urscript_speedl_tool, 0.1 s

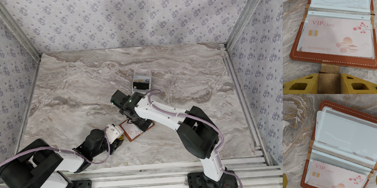R -41 851 320, -1 99 17, 79 12 -60, 92. L -120 899 253, 58 61 54, 68 0 -73, 20. Camera 913, -2 88 47, 100 2 0

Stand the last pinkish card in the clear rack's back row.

speedl(in_tool([-0.030, -0.025, 0.013, -0.01, -0.17, 0.38]), a=5) # right
rq_move(0) # right
speedl(in_tool([0.000, 0.000, 0.000, 0.00, 0.00, 0.00]), a=5) # left
rq_move(208) # left
